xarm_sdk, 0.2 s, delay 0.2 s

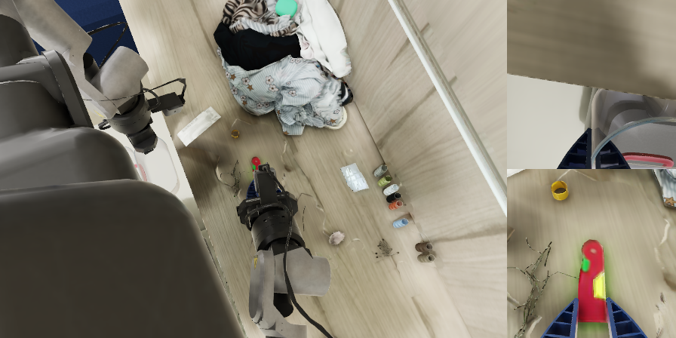R 246 135 13, 15 69 -71, 97 -24 -3, 22. L 40 352 -25, -7 -5 -100, 20 -98 4, 3. Camera 157 -24 909, 10 22 -97, 91 -41 0
right.set_servo_cartesian([246.4, 135.4, 13.4, -177.8, -44.9, 74.7])
right.set_gripper_position(185)
left.set_servo_cartesian([40.4, 352.4, -24.7, 177.8, 4.5, 11.5])
left.set_gripper_position(21)

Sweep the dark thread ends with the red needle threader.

right.set_servo_cartesian([222.7, 149.5, 11.3, -181.0, -43.3, 91.4])
right.set_gripper_position(0)
left.set_servo_cartesian([43.9, 293.2, -57.5, 177.5, 4.6, 12.2])
left.set_gripper_position(0)
